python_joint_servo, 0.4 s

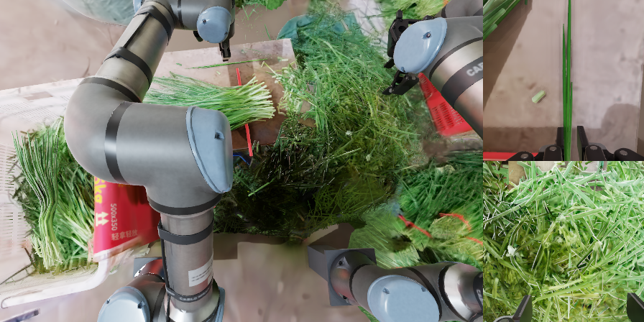R joints -86 -104 -96 -70 90 -72, 577 -393 181, 0 0 -100, 97 -23 0, 87. L joints -96 -140 -59 -71 90 -105, 777 87 43, 0 0 -100, 99 15 0, 16. Camera 222 60 738, 22 -3 -98, -3 -100 2
right.servo_j([-1.495, -1.810, -1.682, -1.221, 1.572, -1.264])
right.gripper.move(0.087)
left.servo_j([-1.681, -2.445, -1.032, -1.239, 1.571, -1.832])
left.gripper.move(0.016)

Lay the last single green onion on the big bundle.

right.gripper.move(0.088)
left.servo_j([-1.680, -2.449, -1.040, -1.227, 1.569, -1.833])
